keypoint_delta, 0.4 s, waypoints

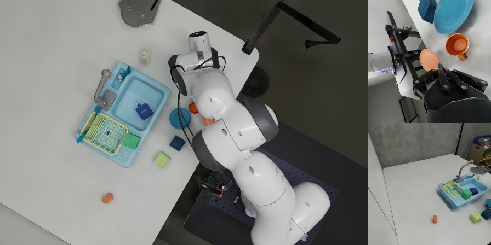R 128 1252 119, 21 67 -72, -21 75 63, 2. Camera 1319, 1 100 4, 100 -1 0

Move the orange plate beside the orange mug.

R502505506505499501508493495
